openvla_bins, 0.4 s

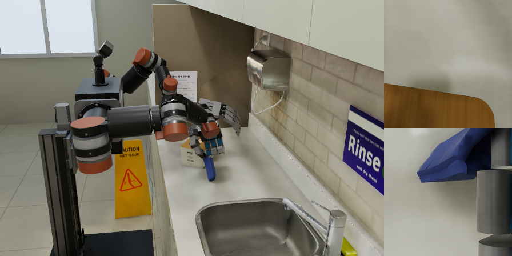R 67 145 1810, 9 93 -35, -71 -19 -68, 0, tips -97 -78 126, -87 -93 122, -50 -87 90, -26 -103 88. L 113 23 2032, -2 72 69, 94 -22 26, 144, tips -104 34 147, -157 205 127, -125 219 128, -95 235 127. Camera 840, 0 -94 -34

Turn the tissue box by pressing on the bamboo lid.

126 128 127 126 128 130 0 128 128 128 128 128 128 128 128 128 128 128 128 129 128 127 128 130 129 254 128 128 128 128 128 128 128 128 128 128 128 128
